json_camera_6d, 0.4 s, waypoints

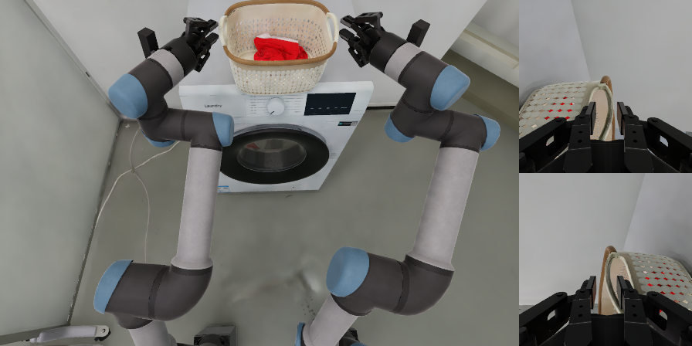R 219 -361 650, -57 -69 45, 12 47 87, 25. L -121 -353 654, 50 -73 47, 10 -50 -86, 26. Camera 1468, 0 -41 -91
{"right": {"position": [0.219, -0.361, 0.650], "rotation": [0.815, -0.550, 0.184, 0.120, 0.469, 0.875], "gripper": 0.025}, "left": {"position": [-0.121, -0.353, 0.654], "rotation": [-0.861, -0.477, 0.177, 0.097, -0.496, -0.863], "gripper": 0.026}}

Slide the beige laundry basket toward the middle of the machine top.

{"right": {"position": [0.223, -0.335, 0.648], "rotation": [0.814, -0.551, 0.184, 0.120, 0.469, 0.875], "gripper": 0.015}, "left": {"position": [-0.123, -0.326, 0.645], "rotation": [-0.861, -0.479, 0.173, 0.097, -0.488, -0.867], "gripper": 0.015}}
